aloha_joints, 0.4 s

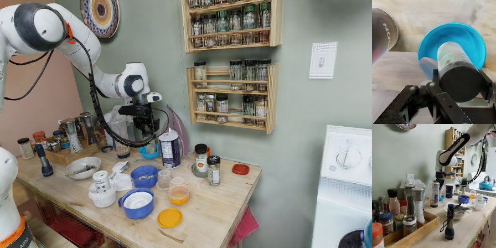R joints 11 24 -1 -109 1 137 3, 637 101 105, 7 1 -100, -9 100 0, 49. Camera -72 -607 516, 77 53 -35, 54 -84 -8
[0.184, 0.418, -0.026, -1.897, 0.015, 2.385, 0.054, 0.58]

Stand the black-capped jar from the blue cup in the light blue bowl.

[0.182, 0.422, -0.024, -1.931, 0.018, 2.440, 0.049, 0.11]
